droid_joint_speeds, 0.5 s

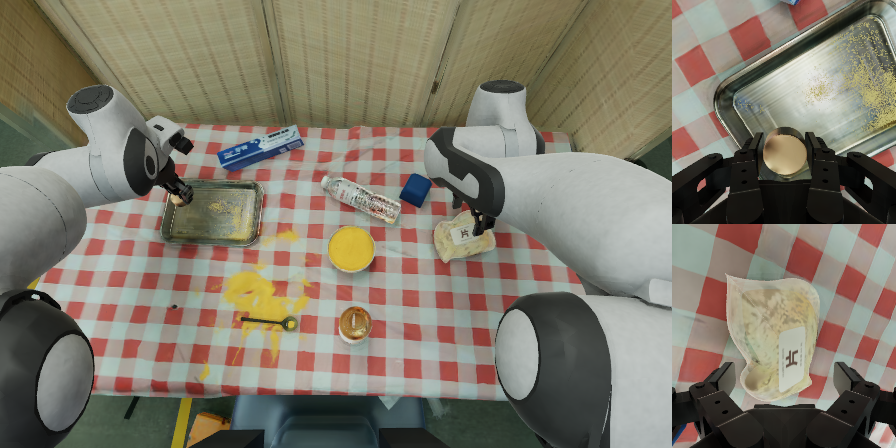R joints -11 35 3 -99 -10 115 26, 570 -358 82, -35 -8 -93, -89 -28 36, 85. L joints -3 31 10 -107 -9 137 -2, 636 318 95, 0 -1 -100, -52 -85 1, 36. Camera 252 -52 865, 37 0 -93, -1 -100 0

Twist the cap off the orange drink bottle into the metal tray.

[-0.01, 0.00, 0.01, 0.00, 0.00, 0.00, 0.00, 0.00, 0.00, 0.15, -0.01, 0.03, -0.04, 0.11, 0.01, 1.00]
